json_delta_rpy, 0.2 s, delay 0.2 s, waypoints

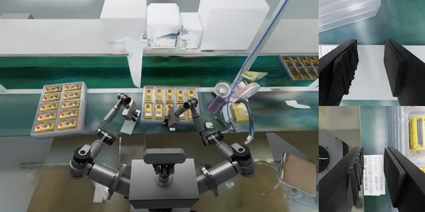R 410 -43 121, 1 44 -90, 100 -4 -1, 23. L 495 206 46, -8 -24 -97, -96 29 1, 30. Camera -180 31 1315, 53 -2 -85, -2 -100 1

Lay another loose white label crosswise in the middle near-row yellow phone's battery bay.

{"right": {"position": {"x": 7.8, "y": -1.8, "z": -2.1}, "rotation": {"roll": 0.5, "pitch": -0.6, "yaw": -0.6}, "grip": 0.30}, "left": {"position": {"x": 0.0, "y": 0.1, "z": -0.8}, "rotation": {"roll": 0.3, "pitch": -0.5, "yaw": -0.5}, "grip": 0.41}}
